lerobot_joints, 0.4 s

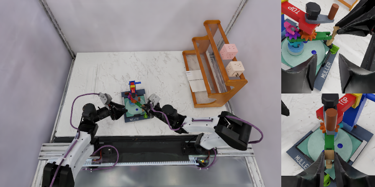R joints 58 78 24 43 10 0, 222 12 129, 64 75 -19, 76 -65 2, 15. L joints -11 39 8 23 48 -12, 201 130 150, 50 -86 -9, -80 -50 32, 36. Camera -167 28 953, 50 0 -87, -1 -100 -1
{"right_j1.pos": 58.3, "right_j2.pos": 78.1, "right_j3.pos": 23.6, "right_j4.pos": 42.9, "right_j5.pos": 9.7, "right_j6.pos": -0.3, "right_grip.pos": 17, "left_j1.pos": -11.3, "left_j2.pos": 39.2, "left_j3.pos": 8.4, "left_j4.pos": 22.8, "left_j5.pos": 48.1, "left_j6.pos": -12.0, "left_grip.pos": 41}

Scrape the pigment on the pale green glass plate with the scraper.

{"right_j1.pos": 57.8, "right_j2.pos": 79.5, "right_j3.pos": 24.5, "right_j4.pos": 43.2, "right_j5.pos": 9.5, "right_j6.pos": -0.6, "right_grip.pos": 0, "left_j1.pos": -11.3, "left_j2.pos": 39.2, "left_j3.pos": 8.4, "left_j4.pos": 22.8, "left_j5.pos": 48.1, "left_j6.pos": -12.0, "left_grip.pos": 42}
